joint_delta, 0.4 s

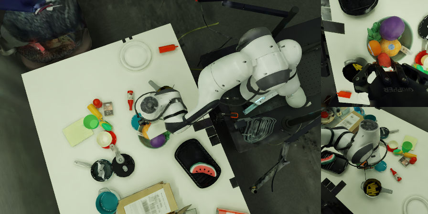R joints 7 18 -8 -119 3 137 80, 587 1 112, 0 1 -100, 99 15 0, 43. Camera 621 225 1452, -7 -20 -98, -95 33 0

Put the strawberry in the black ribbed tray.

R549373527439471433594460
